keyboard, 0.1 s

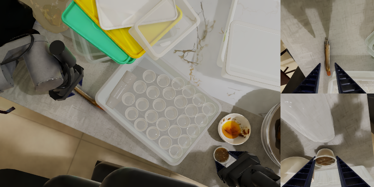R 275 937 -72, -19 95 25, -81 -1 -59, 50. L -211 896 154, 3 100 -2, 59 0 80, 35. Camera 965, 0 99 15, 100 0 0

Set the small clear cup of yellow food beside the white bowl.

R> r1 z13 L> x1
